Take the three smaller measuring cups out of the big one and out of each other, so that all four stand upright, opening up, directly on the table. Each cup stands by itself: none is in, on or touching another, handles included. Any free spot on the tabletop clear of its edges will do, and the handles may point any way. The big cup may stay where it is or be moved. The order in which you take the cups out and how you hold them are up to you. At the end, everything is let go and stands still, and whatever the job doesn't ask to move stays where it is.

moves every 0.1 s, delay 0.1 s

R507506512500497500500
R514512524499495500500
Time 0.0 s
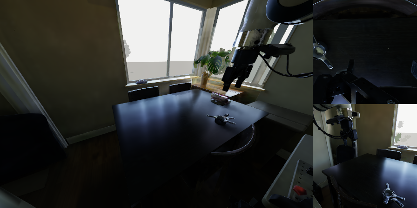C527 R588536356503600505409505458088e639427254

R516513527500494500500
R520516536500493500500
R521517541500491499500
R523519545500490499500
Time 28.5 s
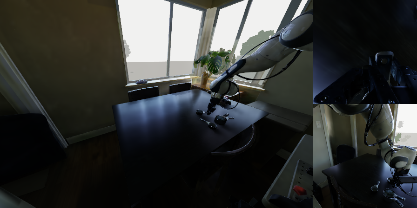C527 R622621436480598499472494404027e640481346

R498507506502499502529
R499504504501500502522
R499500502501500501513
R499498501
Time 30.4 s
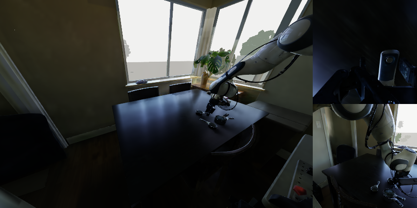C527 R621623438478598501473495404057e641484347

R501498499
R502499499
R501499499
R501500500
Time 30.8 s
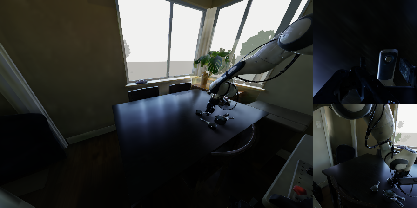C527 R622623437478598501473495404057e641483347

hold
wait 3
R504487500500499500500
R507473499500497499500
R511463496500491497500
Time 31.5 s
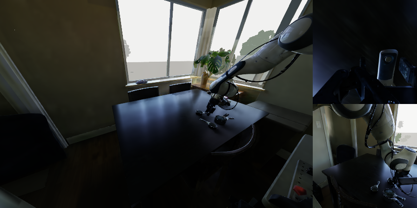C527 R622621438479598502473496404057e640481346

R514456490500484496500
R519458482499479494500
R525462476499477493500
R531472469499476492500
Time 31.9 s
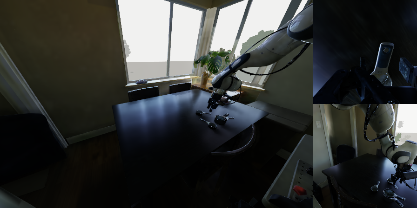C527 R626609437483598502490500401057e641473343

R535479465499476492500
R537487463499475492500
R537492463500475492500
R527495473500482494500
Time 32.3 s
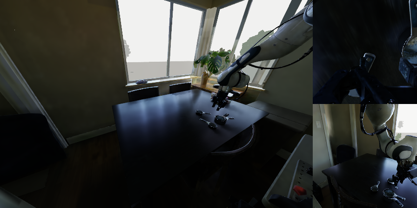C527 R636604429490599499513500401057e643465338

R524497477501484495500
R521499481501484495500
R521500483501484495500
R517499487501488496500
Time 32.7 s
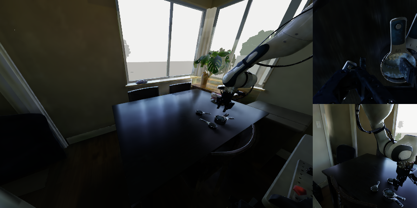C527 R642604422494600498528500404057e645461335

R516499490501490496500
R514499492502491497500
R513499493502491497500
R512499493501492497500
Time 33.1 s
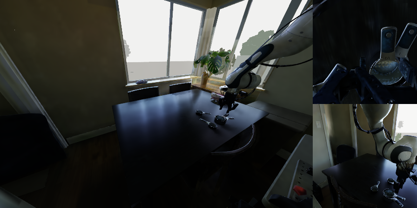C527 R646604419497600499536500407057e646460334

R512499494501492497500
R512499495501492497500
R511499495501493497500
R510499496501494498500
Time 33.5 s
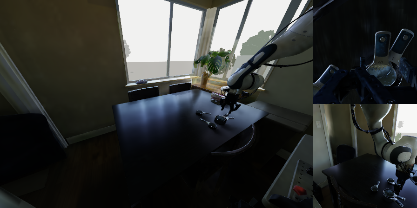C527 R648604417498600499541500409057e647459333

R507499498501495498500
R505499500501497498500
R504499501501497499500
R503499501
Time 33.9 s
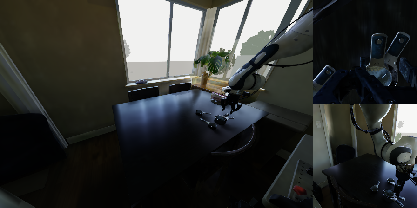C527 R649604416499600499543500410057e647458333

R503499502
R502499501
hold
R498499501
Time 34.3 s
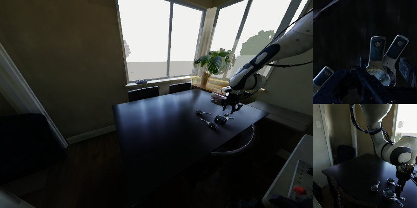C527 R651604417500600500545500411057e648458333

R498499501
hold
hold
hold
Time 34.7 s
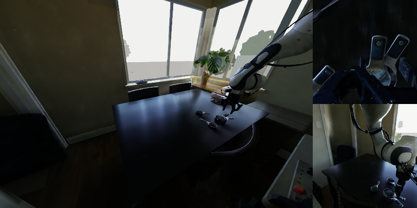C527 R650604417500600500546500411057e648458332

hold
R508503505499502499500
R516505511
R518512512499503499500
R517521513499503500500
R512527510
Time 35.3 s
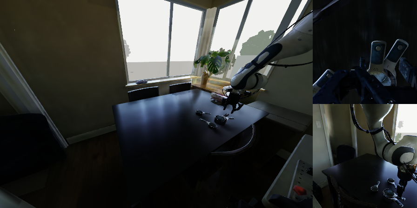C527 R654604418500600501544501410057e650459333

R507530508
R504527508
R504523509
R504517510
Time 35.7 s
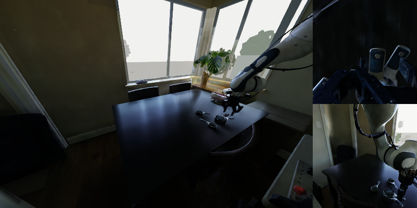C527 R654610418499600499543500410057e651463335

R504513510
R505511509
R505510508
R504509508
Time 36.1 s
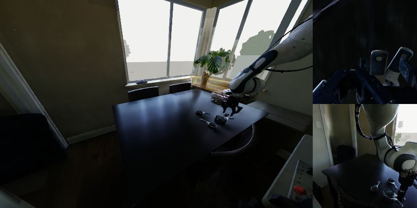C527 R655611419499600499543500410057e651464336

R503509507
R502507505500500498460
R500504503500500499460
R499501501500500499460
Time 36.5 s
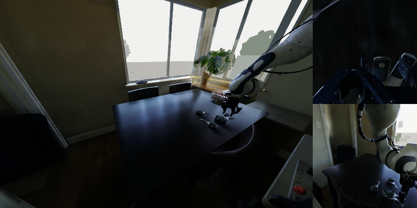C527 R656613420500600500543500410044e651466337

R499499500500500500460
R500498499500501500465
R501498499500501500472
R501498499500501500472
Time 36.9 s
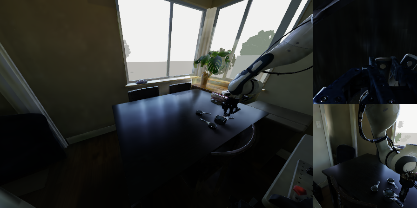C527 R655613421500600500543500410028e650467338

R500498499500500500472
R500498499
R500498499
R500498499
R500498499
R500493498
R500488497
R499477496
R498468493
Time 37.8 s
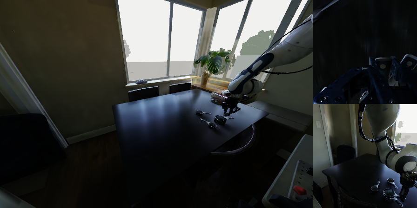C527 R656612422500600501543500410028e650465337

R497458490
R496452487
R495462486
R495476486497501502490
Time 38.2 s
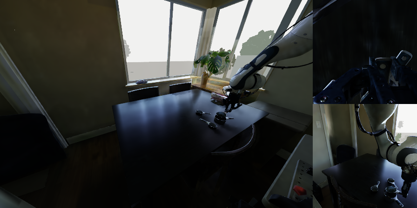C527 R656601423502600502544501410028e649460334

R494489485497501502490
R494497486497501503490
R494499488497501503490
R494498490498501503490
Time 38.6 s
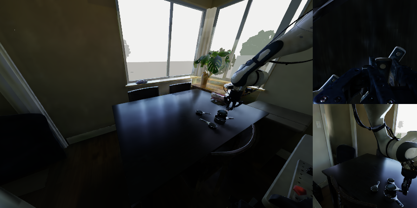C527 R656599421502600501543500410028e649457331

R495497493
R496496495
R497496497
R498498499
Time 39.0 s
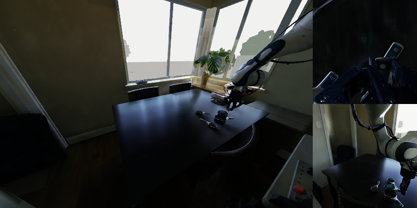C527 R655598419500600500542500409028e650457331

hold
hold
hold
hold
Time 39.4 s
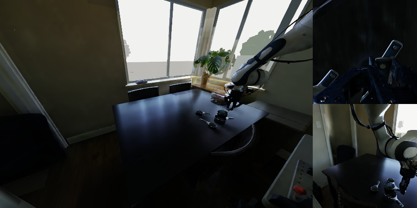C527 R655598419500600500542500409028e650456330

hold
hold
hold
hold
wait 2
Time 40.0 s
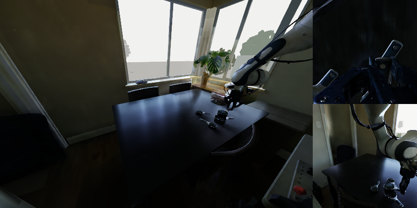C527 R655598419500600500543500410028e650456330

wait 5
R501501516500505501490
R501501531500511503490
R501501531500511503490
R500504538499514504490
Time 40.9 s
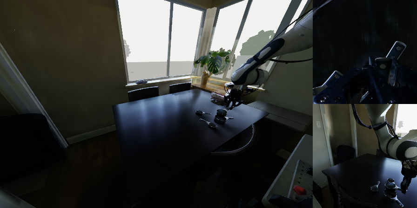C527 R655597424497600501538502407028e650458332

R499506543499517505490
R498506545499517505490
R496508550499519505490
R495510552499520506490
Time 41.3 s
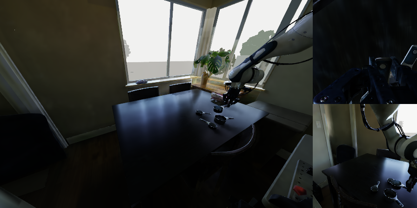C527 R656597434492600501524503403028e651465336

R494511549499519506490
R495519548499519506490
R496527548499520506490
R496529543498519505490
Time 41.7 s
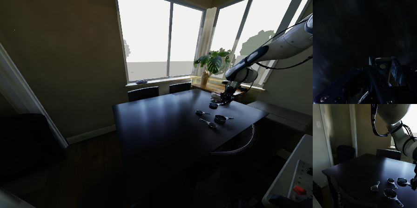C527 R656600446486599503507504400028e652475341

R497534535499515504490
R497534527499511502490
R497532520499508501490
R497525516499507501490
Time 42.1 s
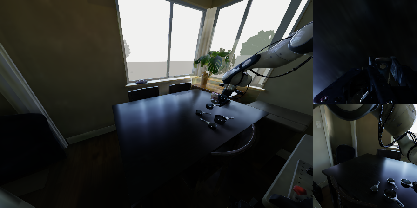C527 R656609453483598504497504400028e653487346

R497520512499505500490
R498516510499504500490
R498514508499504500490
R498512507499504499490
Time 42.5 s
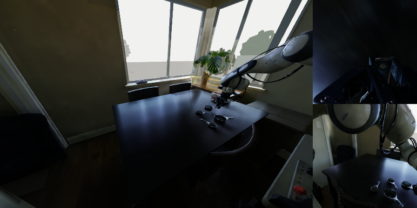C527 R656615455482598505495504400028e653494347

R497511506499503499490
R497510505499503499490
R497510505499503499490
R498508504499503499490
